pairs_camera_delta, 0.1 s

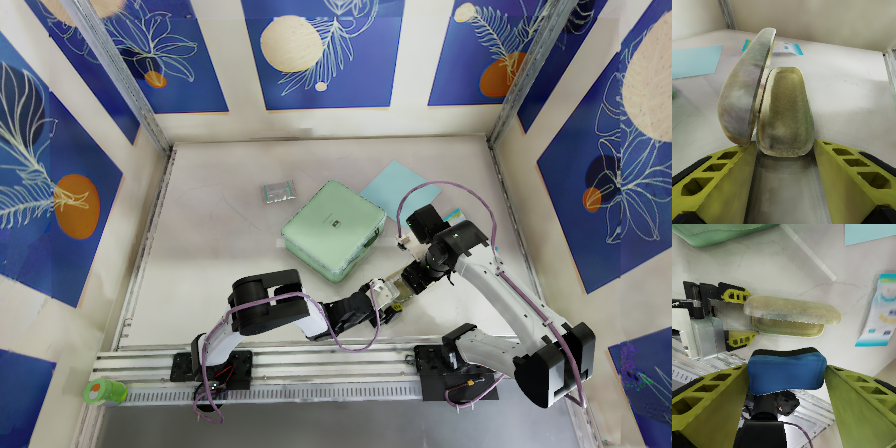R 219 122 879, 1 36 93, 79 -57 21, 70. L 155 200 994, 79 -22 58, 53 72 -45, 56. Camera 971, -2 -50 -86

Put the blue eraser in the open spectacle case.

R: position x=+7 y=+5 z=+68 rotation rx=+7.2 ry=+1.5 rz=+6.8 grip=-41 | L: position x=+0 y=+0 z=+0 grip=-3
